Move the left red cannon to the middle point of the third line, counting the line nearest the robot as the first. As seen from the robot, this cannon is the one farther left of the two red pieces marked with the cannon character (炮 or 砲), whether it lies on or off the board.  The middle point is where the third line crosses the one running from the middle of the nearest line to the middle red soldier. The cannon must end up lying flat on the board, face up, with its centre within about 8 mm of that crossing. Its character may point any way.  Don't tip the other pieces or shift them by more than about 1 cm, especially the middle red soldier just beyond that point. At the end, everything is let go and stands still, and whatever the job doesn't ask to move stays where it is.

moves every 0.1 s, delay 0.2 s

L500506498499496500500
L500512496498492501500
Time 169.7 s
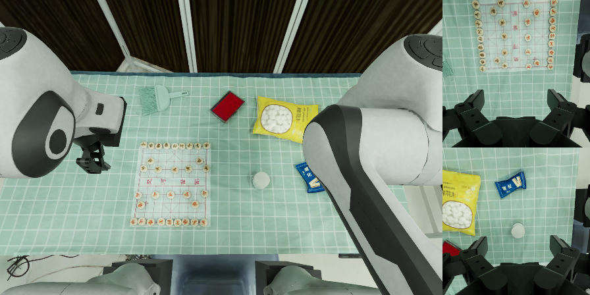C568 R562642302499600502498502400085e561560182 L438643303499600501497501400085e436560183

L500525491497484502490
L500533490497477503490
L500544486496471503484
L500549485495467503491
L500555483495464504484
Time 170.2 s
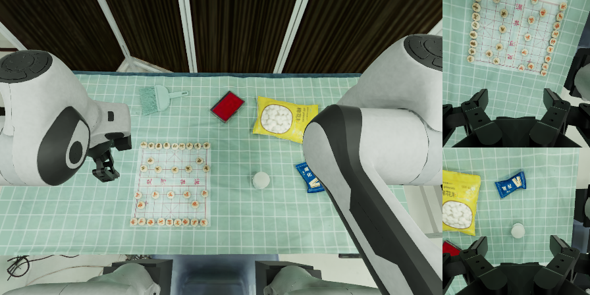C568 R562642302499600502498502400085e561560182 L438654298497600495527496404074e439560186

L500557483496461505490
L500559483496461505485
L500558484497461504491
L500555487498463504489
L501552488499465504495
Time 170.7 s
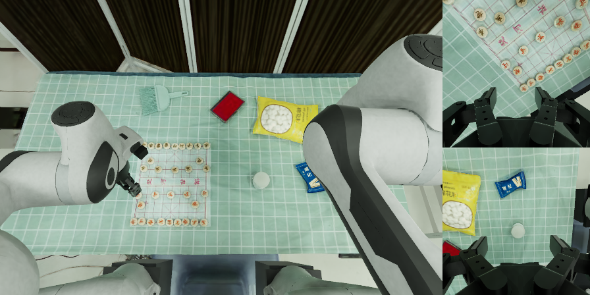C568 R562642302499600502498502400085e561560182 L438683288497599484584493446050e445555199

L501544492499470504500
L501539495499474503500
L501526499500482502500
L501517500500490501500
L500506501500496501500
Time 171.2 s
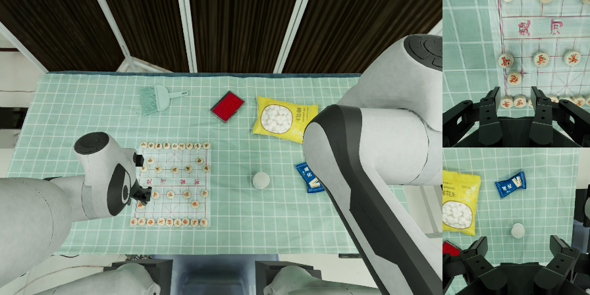C568 R562642302499600502498502400085e561560182 L438707283502598480600499501042e443552224

hold
hold
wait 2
L499507501
L498513501
L498516501
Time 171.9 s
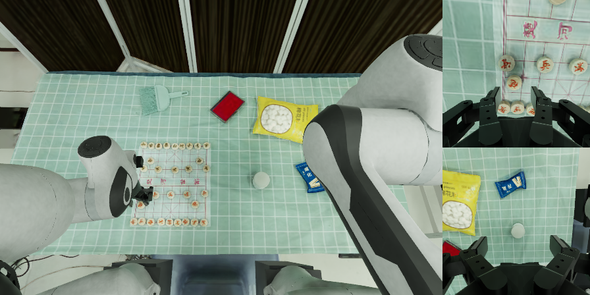C568 R562642302499600502498502400085e561560182 L438710283502598480600499507042e441553231

L499514501
L500509501
L500506500
L499502501501499500460
L499500501500499500460
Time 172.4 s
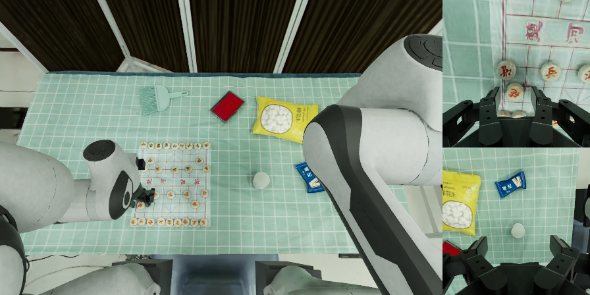C568 R562642302499600502498502400085e561560182 L437716283502598480600499507042e437554241

L500500499500500500461
L500500499500500500471
L500500500500500500478
L500500500500500500478
L500494500500500500478
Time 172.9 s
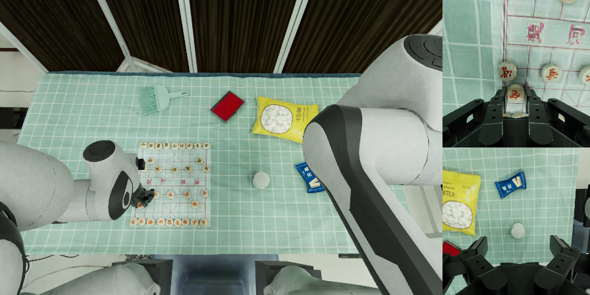C568 R562642302499600502498502400085e561560182 L437717283502598481600499508022e436554241

L500488500
L505485499
L511487499
L522493500
L527496501
L534498502
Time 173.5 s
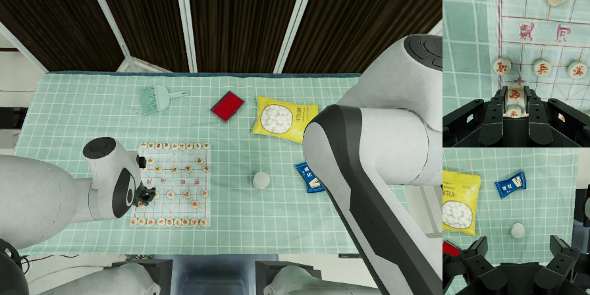C568 R562642302499600502498502400085e561560182 L440712283502598481600499507022e441553234

L535499502
L534502502
L532503502
L523503502
L516502501
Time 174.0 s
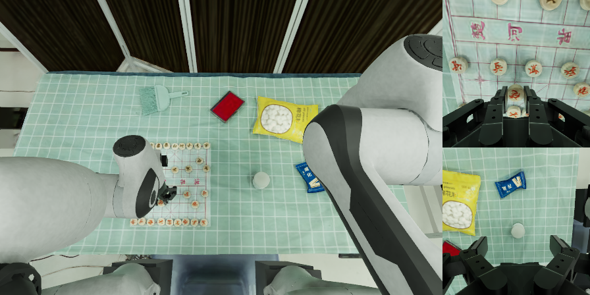C568 R562642302499600502498502400085e561560182 L457711284502598481600500507022e444553234

L505501500
hold
hold
hold
L500504501
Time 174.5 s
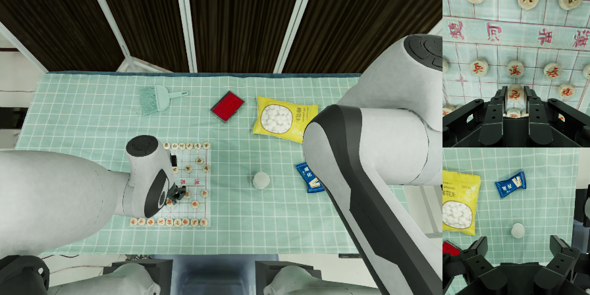C568 R562642302499600502498502400085e561560182 L462712285502598481600499508022e444554237

L500507501
L500510501
L500510501
L500507501
L500504500
hold
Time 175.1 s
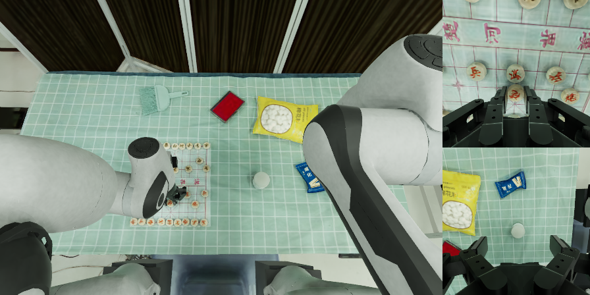C568 R562642302499600502498502400085e561560182 L462716285502598481600499508022e443555243

hold
hold
hold
L500500500500500500514
L500500500500500500513
L500500500500500500513
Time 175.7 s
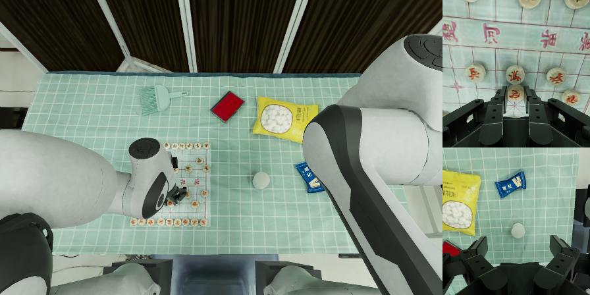C568 R562642302499600502498502400085e561560182 L462716285502598481600499508022e442555244

L500500500500500500506
L500492500
L500484500
L500469504500500500515
L500460508500500500515
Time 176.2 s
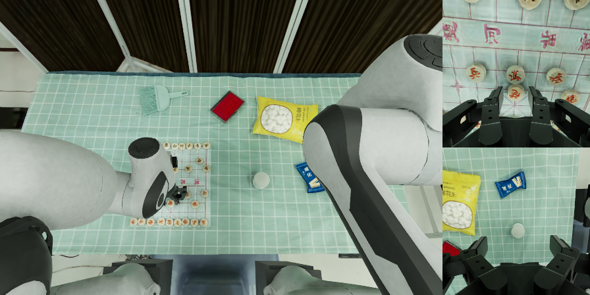C568 R562642302499600502498502400085e561560182 L462715285502598481600499508035e443555241

L501457509500501500531
L501459507499501500522
L501471504499500499520
L501479503499500499513
L501492500500500499505
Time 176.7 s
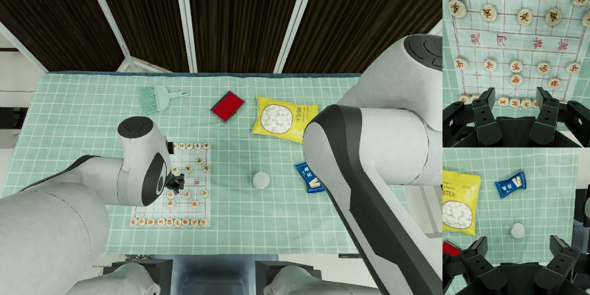C568 R562642302499600502498502400085e561560182 L462696289501598481600500507061e448553217

L501497499
L501500498
L502500499
L502499499
hold
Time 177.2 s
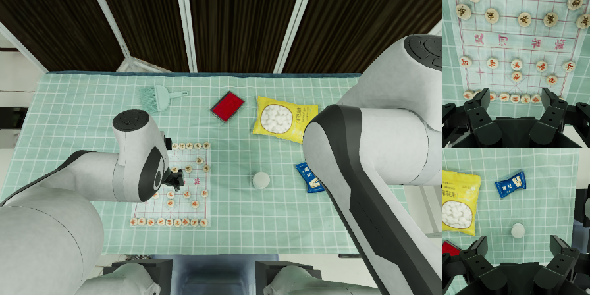C568 R562642302499600502498502400085e561560182 L462692290502598481600500508070e448553213

hold
hold
hold
hold
hold
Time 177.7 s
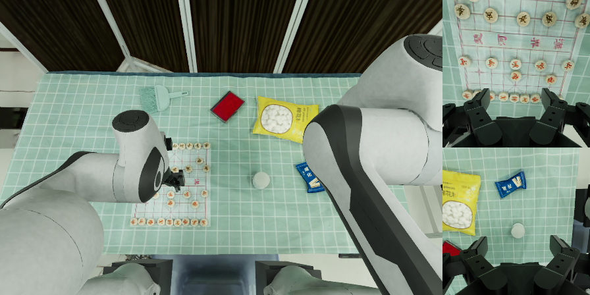C568 R562642302499600502498502400085e561560182 L462692290502598481600499508070e448553212

hold
hold
hold
hold
hold
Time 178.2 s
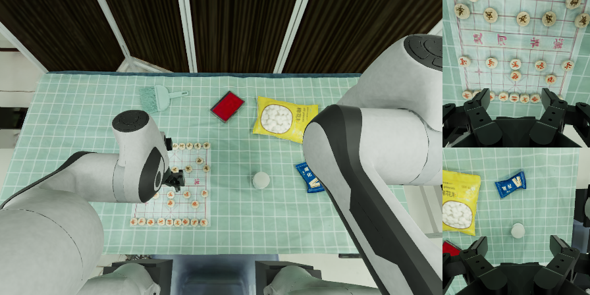C568 R562642302499600502498502400085e561560182 L462692290502598481600499508070e448553212

hold
hold
hold
hold
hold
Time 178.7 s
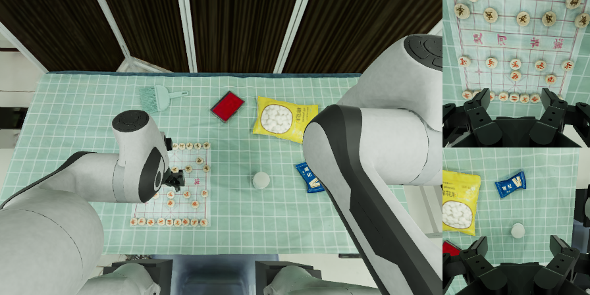C568 R562642302499600502498502400085e561560182 L462692289502598481600499508070e448553212

done
